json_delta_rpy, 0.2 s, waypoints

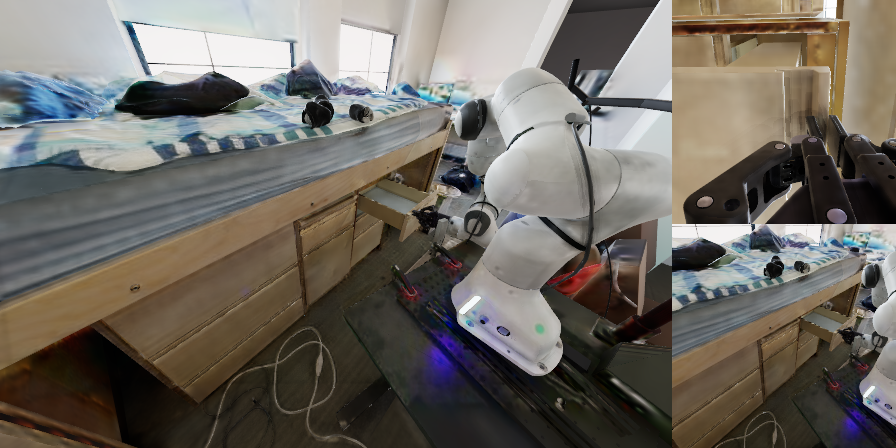R 464 -331 -450, 97 20 -12, 12 1 99, 12. Camera -48 488 111, 66 -46 -59, -54 -84 4

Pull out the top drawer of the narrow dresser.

{"arm": {"position": {"x": -6.2, "y": -0.7, "z": -1.0}, "rotation": {"roll": 0.6, "pitch": 0.1, "yaw": 1.5}, "grip": 0.03}}
